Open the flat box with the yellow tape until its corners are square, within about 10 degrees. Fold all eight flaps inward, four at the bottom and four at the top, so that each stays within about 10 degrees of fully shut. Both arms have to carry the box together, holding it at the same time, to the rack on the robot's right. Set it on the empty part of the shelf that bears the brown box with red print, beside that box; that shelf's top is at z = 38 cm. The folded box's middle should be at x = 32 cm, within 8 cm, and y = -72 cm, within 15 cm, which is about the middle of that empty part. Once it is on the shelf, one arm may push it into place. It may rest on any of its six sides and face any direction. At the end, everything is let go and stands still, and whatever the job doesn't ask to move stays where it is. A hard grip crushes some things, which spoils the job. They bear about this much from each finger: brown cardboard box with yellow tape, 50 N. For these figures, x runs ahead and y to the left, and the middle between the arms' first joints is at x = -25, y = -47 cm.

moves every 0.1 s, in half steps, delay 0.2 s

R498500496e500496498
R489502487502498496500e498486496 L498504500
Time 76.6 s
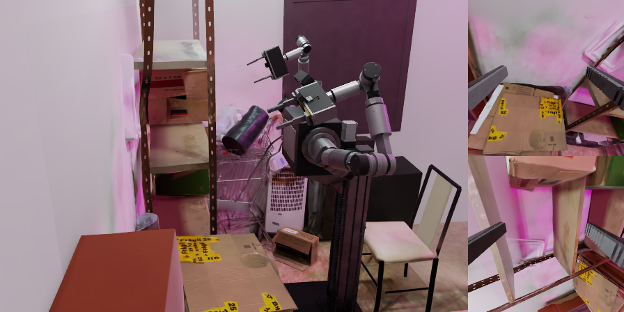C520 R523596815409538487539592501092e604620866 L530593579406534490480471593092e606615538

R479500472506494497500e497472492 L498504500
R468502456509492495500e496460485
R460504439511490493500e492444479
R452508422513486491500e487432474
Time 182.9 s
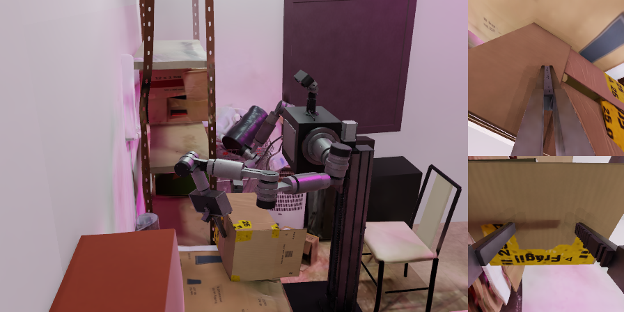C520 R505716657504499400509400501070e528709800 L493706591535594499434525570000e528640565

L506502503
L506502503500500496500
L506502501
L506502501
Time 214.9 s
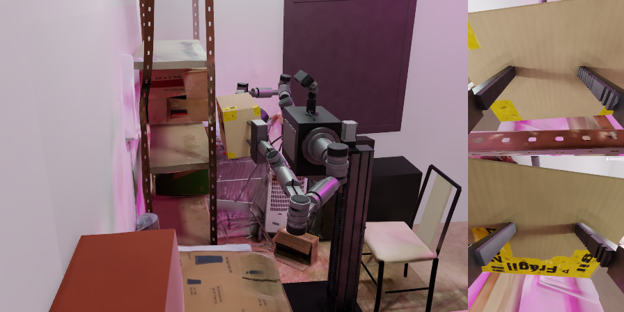C520 R507636766496501400499400499070e573630875 L515635689474499597500600501074e548653546

R494490519498502500500 L495492526
R490492521498504500500 L491494527
R488492523 L489494527500498502500
R488490523500502500500 L489492527500496500500
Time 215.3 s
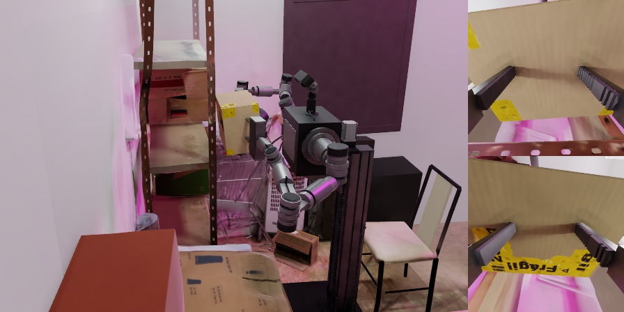C520 R505634771494500400500400500070e575629875 L513633695474499597500600500074e541653551

R488492521500504500500 L491492527
R490492521 L489494527500498500500
R490492523500502502500 L489494527500496502500
R490492519500502502500 L491494523
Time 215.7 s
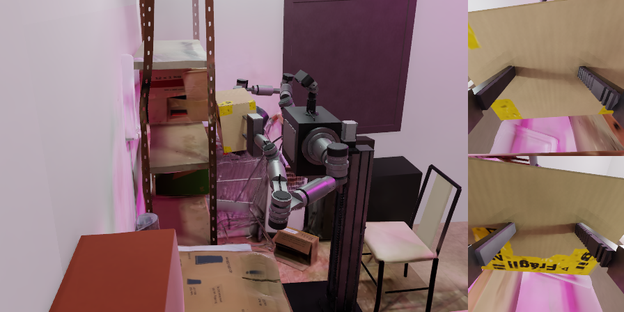C520 R502633776491500400500400500070e576628875 L510632699471499596500600501074e536654556

R486494515500504500500 L490496521500496500500
R482498514500506500500 L484498518500494500500
R480498516500506500500 L482498520500494500500
R482496518500504500500 L482498520500494500500
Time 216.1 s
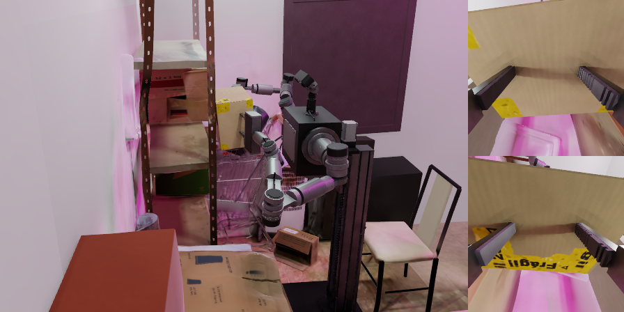C520 R498632780487500401500400500070e576628875 L506631703467499594499600501074e531656563

R482498516500504500500 L484498520500494502500
R480498516500506500500 L484500518500494502500
R480498516498506500500 L482500518500494500500
R484498514498504500500 L484498516500494500500
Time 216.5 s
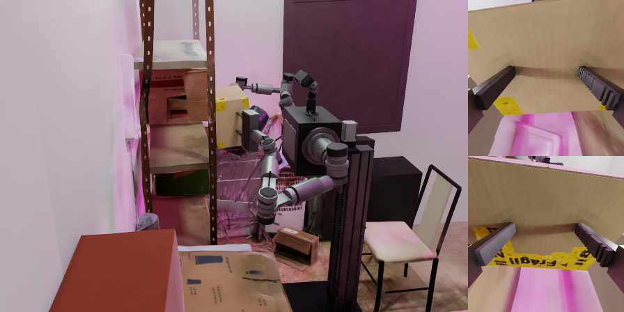C520 R493632784482500402500400500070e576628875 L502631707462499592499600501074e527657569

R483498512500506500500 L482498514500492500500
R479498510500508502500 L480500514500492500500
R477498512500508502500 L478500514500492500500
R477498512500508500500 L478500514500490500500
